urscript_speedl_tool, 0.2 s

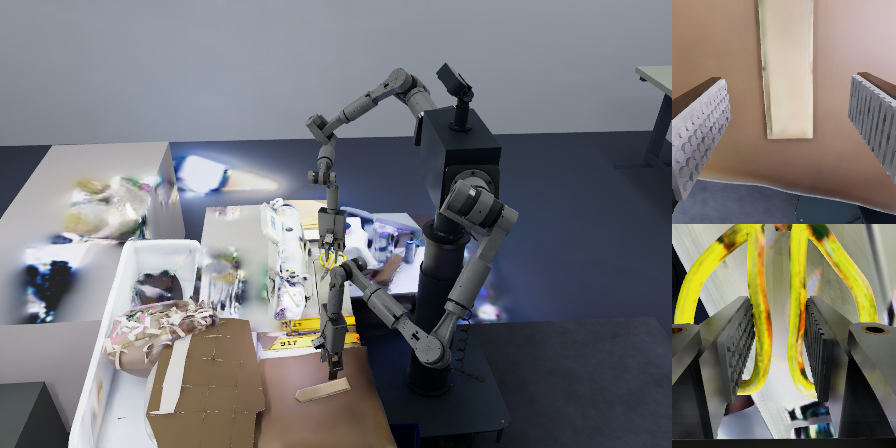R -15 1327 1718, -1 100 -6, -96 0 27, 25. L -20 1265 1138, -8 100 -3, -33 1 95, 60. Camera 1365, 0 56 83, 100 0 0

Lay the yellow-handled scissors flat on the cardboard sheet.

speedl(in_tool([-0.193, 0.002, -0.160, 0.01, -0.36, 0.14]), a=5) # right
rq_move(210) # right
speedl(in_tool([0.000, 0.000, 0.000, 0.00, 0.00, 0.00]), a=5) # left
rq_move(62) # left
